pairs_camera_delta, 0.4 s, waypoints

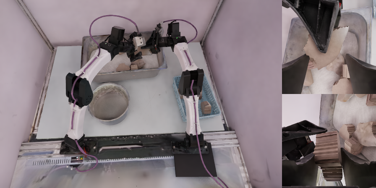R 20 -269 980, -94 -4 34, 32 23 92, 44. L -9 -255 971, 81 -13 58, 23 97 -11, 80. Camera 966, 1 -46 -89

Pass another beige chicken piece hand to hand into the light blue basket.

R: position x=+58 y=+25 z=-38 rotation rx=+2.8 ry=+11.1 rz=-3.4 grip=-11 | L: position x=-61 y=-9 z=-9 rotation rx=-0.3 ry=-1.1 rz=-4.5 grip=+4
